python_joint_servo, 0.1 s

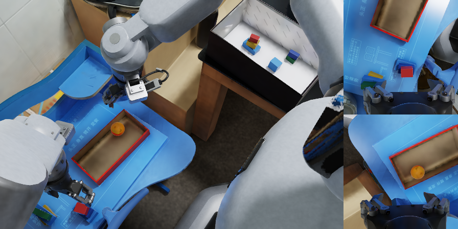R joints -141 -60 95 99 2 -9 -67, 472 -79 75, 13 2 -99, 50 86 8, 90. L joints -68 -81 137 -102 -96 33 28, 405 220 75, -12 16 -98, -94 -34 6, 90. Camera 126 184 912, 24 -33 -91, -81 -58 0
right.servo_j([-2.463, -1.055, 1.653, 1.730, 0.029, -0.157, -1.175])
right.gripper.move(0.090)
left.servo_j([-1.194, -1.406, 2.400, -1.773, -1.672, 0.582, 0.491])
left.gripper.move(0.090)

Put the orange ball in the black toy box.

right.servo_j([-2.475, -1.176, 1.635, 1.702, -0.022, -0.126, -1.186])
